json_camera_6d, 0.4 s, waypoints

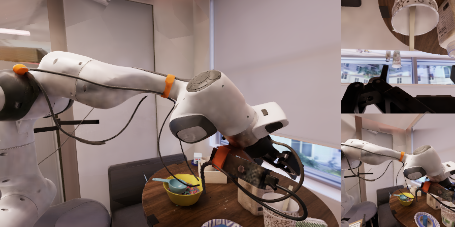R 290 154 454, 67 64 38, -44 -7 90, 87. Camera 437, -2 -100 -10
{"arm": {"position": [0.290, 0.154, 0.454], "rotation": [-0.602, 0.764, -0.234, -0.440, -0.073, 0.895], "gripper": 0.087}}

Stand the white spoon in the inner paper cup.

{"arm": {"position": [0.288, 0.157, 0.452], "rotation": [-0.625, 0.746, -0.230, -0.433, -0.086, 0.897], "gripper": 0.087}}
